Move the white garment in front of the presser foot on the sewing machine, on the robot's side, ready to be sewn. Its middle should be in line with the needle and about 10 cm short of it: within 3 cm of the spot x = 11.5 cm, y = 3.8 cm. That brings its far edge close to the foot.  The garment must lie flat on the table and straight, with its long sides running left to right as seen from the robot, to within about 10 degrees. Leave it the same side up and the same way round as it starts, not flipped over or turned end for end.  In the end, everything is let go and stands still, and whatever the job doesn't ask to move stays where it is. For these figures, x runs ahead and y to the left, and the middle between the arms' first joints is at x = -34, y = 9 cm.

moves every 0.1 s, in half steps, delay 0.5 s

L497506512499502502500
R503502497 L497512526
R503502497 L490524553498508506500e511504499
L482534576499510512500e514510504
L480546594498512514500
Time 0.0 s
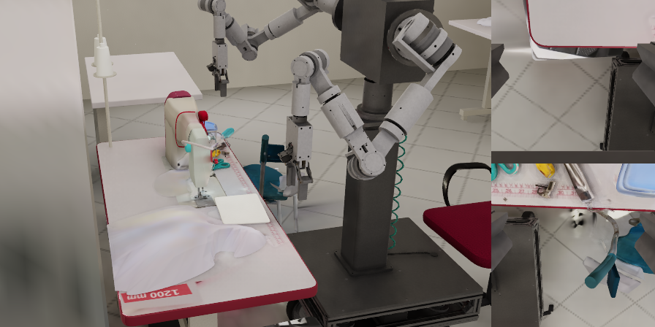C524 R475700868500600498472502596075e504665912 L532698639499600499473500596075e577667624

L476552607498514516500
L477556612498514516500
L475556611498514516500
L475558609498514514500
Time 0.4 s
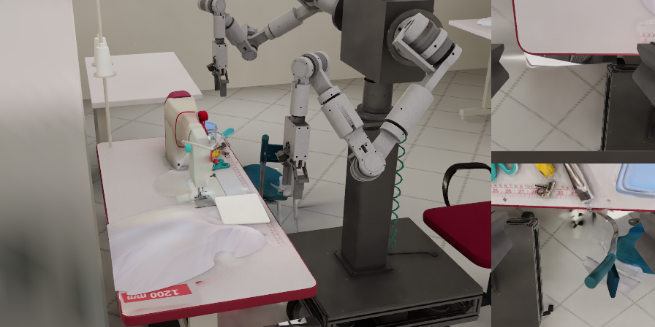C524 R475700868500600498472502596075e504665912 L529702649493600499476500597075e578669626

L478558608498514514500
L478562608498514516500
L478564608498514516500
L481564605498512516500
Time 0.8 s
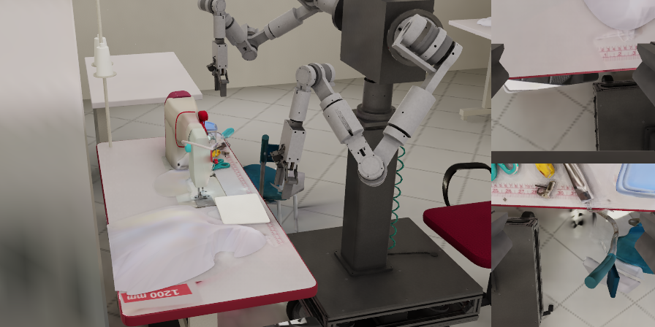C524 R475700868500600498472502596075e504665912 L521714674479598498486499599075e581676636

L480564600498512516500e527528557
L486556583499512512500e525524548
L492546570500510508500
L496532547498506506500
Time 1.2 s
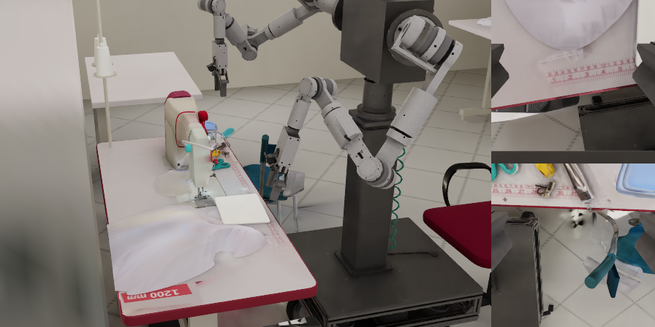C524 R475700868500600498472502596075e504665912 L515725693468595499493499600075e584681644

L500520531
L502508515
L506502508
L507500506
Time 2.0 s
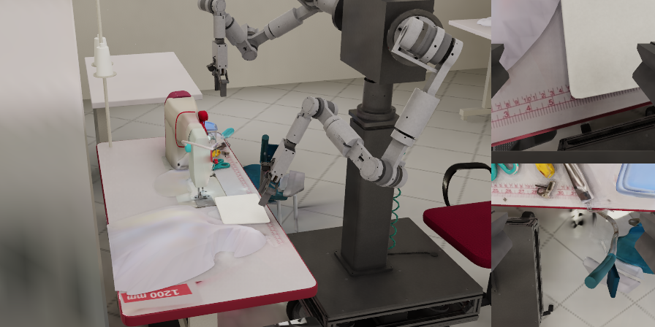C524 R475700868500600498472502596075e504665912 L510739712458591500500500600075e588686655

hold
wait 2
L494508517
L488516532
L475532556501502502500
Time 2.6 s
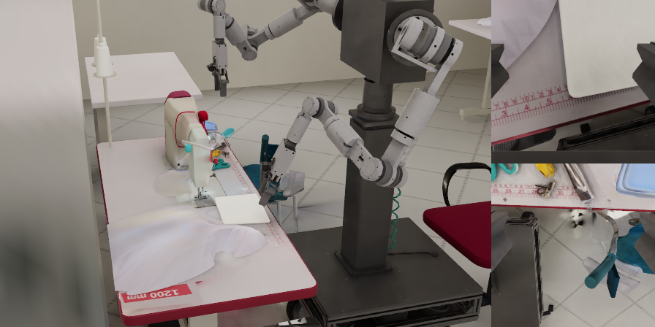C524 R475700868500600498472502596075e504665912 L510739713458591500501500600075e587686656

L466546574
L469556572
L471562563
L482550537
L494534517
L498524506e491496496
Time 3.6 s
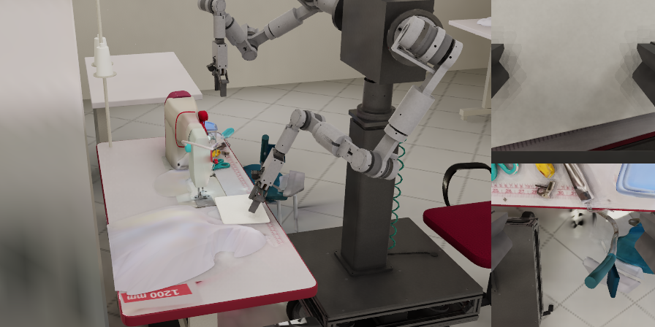C524 R475700868500600498472502596075e504665912 L502757732457590501502500600075e583685670

hold
hold
hold
L501502502
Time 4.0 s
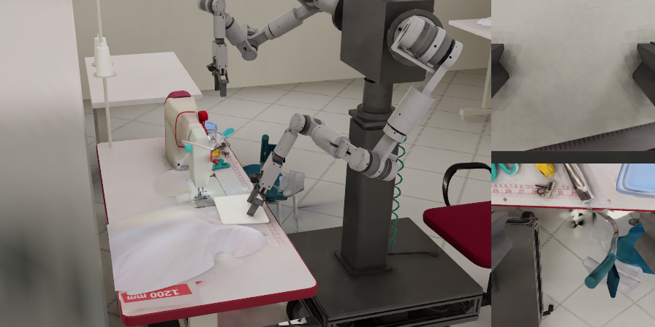C524 R475700868500600498472502596075e504665912 L501759732456590501502500600075e582685670

L498502508
L495502519500498500500
L493502527
L490500539500496500500e471486532
L488500546e466480536
L486500552500498500500
L486500552
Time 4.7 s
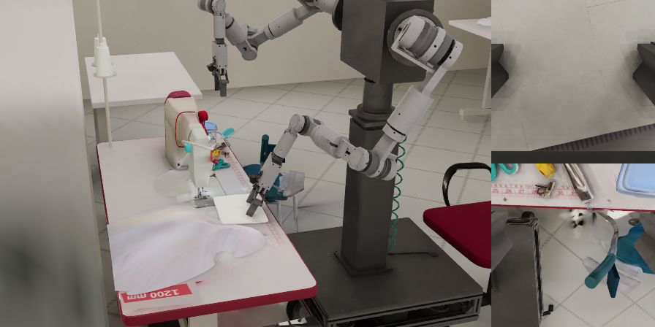C524 R475700868500600498472502596075e504665912 L500759733456590500502500600075e580684672

L488500555501496498500
L486500554e467472547
L486500554502496501500e464468542
L485500550
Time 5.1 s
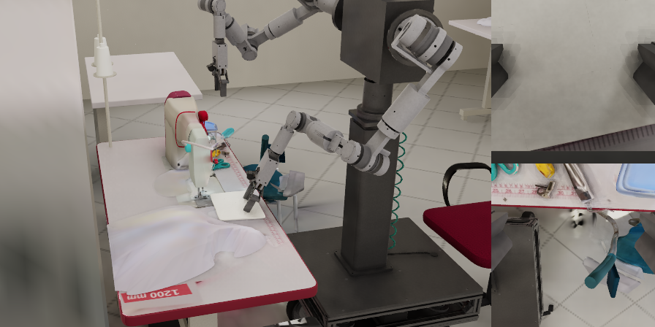C524 R475700868500600498472502596075e504665912 L497759742456590499499501600076e576681679

L489500543
L493500535501498498500
L496500524e476476521
L498500516e473478507
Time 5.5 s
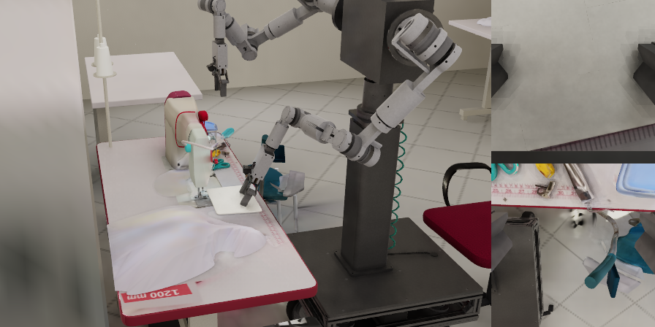C524 R475700868500600498472502596075e504665912 L494759753456590498497500600076e571677689

L497500505
hold
hold
hold
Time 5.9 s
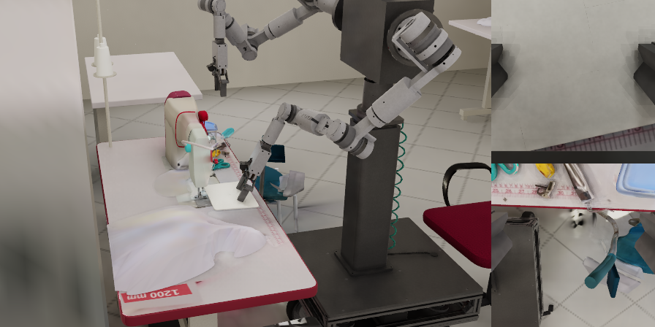C524 R475700868500600498472502596075e504665912 L493759761457590498496500600076e567672696

L502490501
L502478499
L508454492
L517434484e470486463
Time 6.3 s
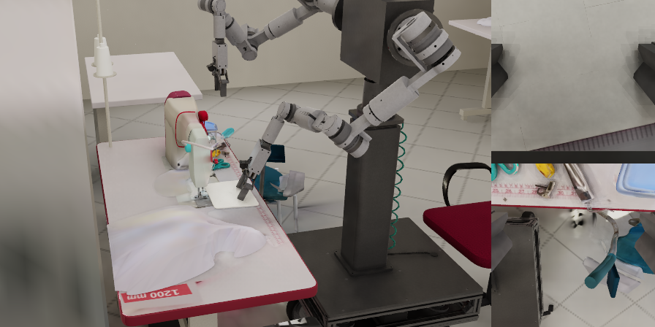C524 R475700868500600498472502596075e504665912 L493759762457590498496500600076e565671696

L533422467e471490445
L548416453
L555428448
L557442449
L541464461
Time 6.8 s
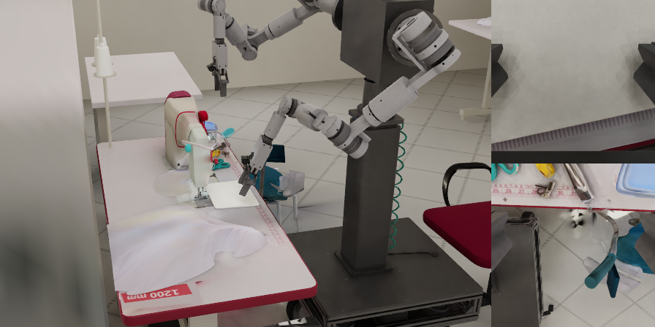C524 R475700868500600498472502596075e504665912 L496748760457590499496499600076e563670691

L525480476e493496473
L511492488e489492485
L502498494
hold
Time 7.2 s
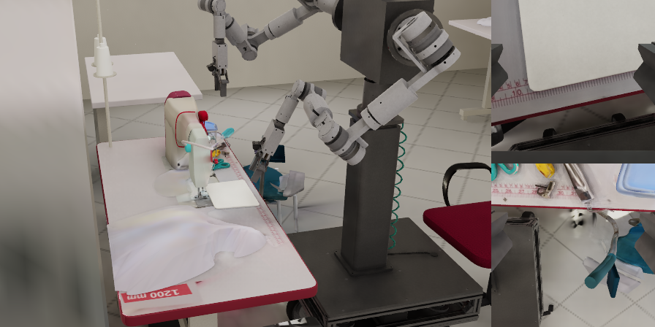C524 R475700868500600498472502596075e504665912 L508735750458591499496500600076e561670681

hold
hold
hold
hold
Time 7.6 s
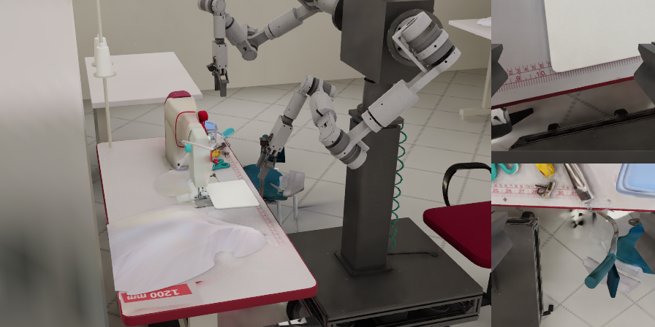C524 R475700868500600498472502596075e504665912 L510733748457590499495499600076e561671678

hold
hold
hold
hold
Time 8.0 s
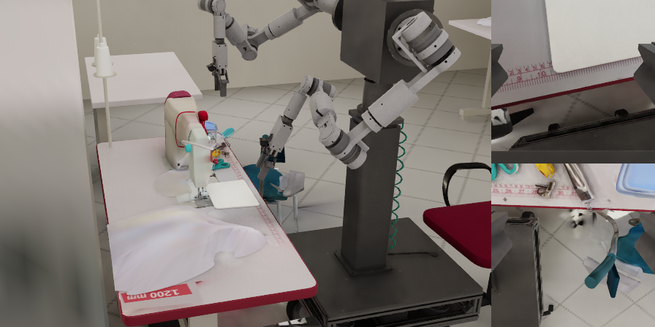C524 R475700868500600498472502596075e504665912 L509733748457590498495499600076e561671678

hold
hold
hold
hold
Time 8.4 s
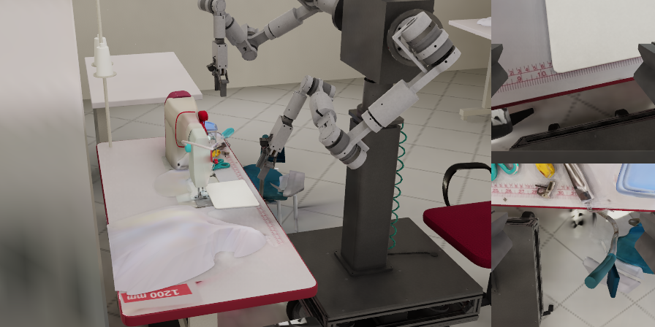C524 R475700868500600498472502596075e504665912 L509733748457590498495499600076e561671678

done
